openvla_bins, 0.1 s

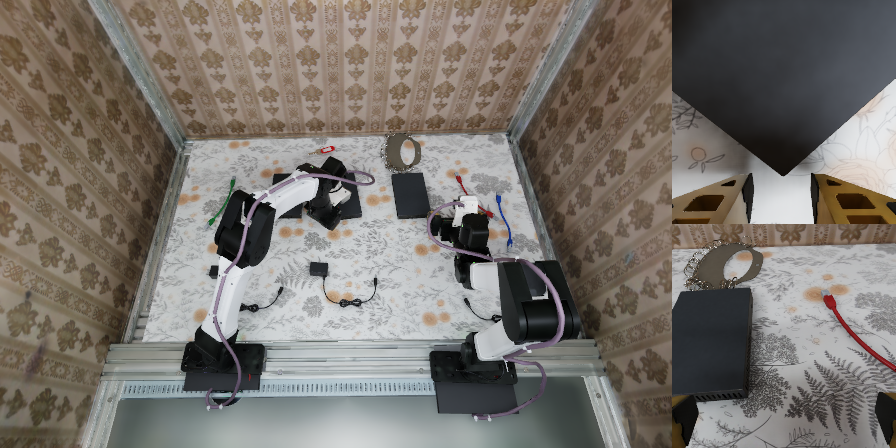R 323 -27 1021, 4 -58 81, 100 0 -5, 93. L -31 -7 1109, 10 42 90, 79 52 -33, 31. Camera 975, -3 -50 -86

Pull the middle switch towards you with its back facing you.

128 128 128 128 128 128 255 128 128 128 128 128 128 83
